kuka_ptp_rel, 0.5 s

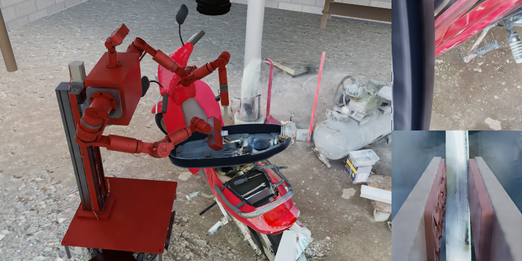R joints 153 -113 -134 -35 27 50 47, 544 125 720, 55 47 -69, 13 -86 -49, 10. L joints -143 -88 -80 76 -11 -121 -16, 519 267 816, 12 -1 -99, -8 100 -2, 85. Camera 548 -1556 1937, -9 82 -56, 99 11 0

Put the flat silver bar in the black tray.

R: PTP_REL {A1 -0.35, A2 2.13, A3 0.84, A4 -7.63, A5 -0.79, A6 6.00, A7 1.51}
R: GRIP(0.0)
L: GRIP(85.0)
